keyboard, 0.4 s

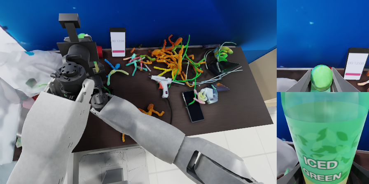R -151 553 320, -35 16 92, 94 0 35, 61. L -140 388 321, -12 38 92, 99 -1 14, 29. Camera 626, 12 94 33, 99 -13 0

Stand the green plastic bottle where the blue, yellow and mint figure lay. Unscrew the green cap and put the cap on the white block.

R> x40 L> d1 r4 w1 x29
